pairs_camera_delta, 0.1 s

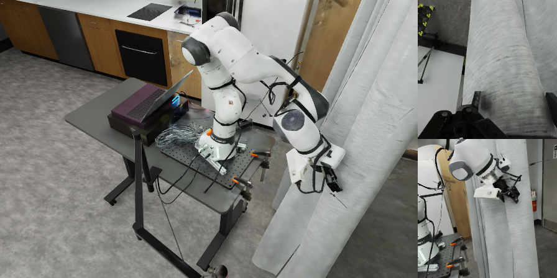R 451 149 939, 61 60 52, 7 -69 72, 75. Camera 1075, 0 -72 -70

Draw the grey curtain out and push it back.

position x=-20 y=+29 z=-30 rotation rx=+0.4 ry=-1.5 rz=-0.3 grip=-8
